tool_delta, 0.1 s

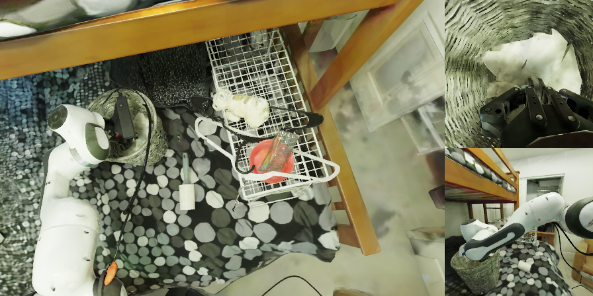R -345 933 296, 25 96 15, 28 8 -96, 14. Camera 1070, 1 97 26, 100 -1 0

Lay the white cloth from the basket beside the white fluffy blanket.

R513491431506502507486
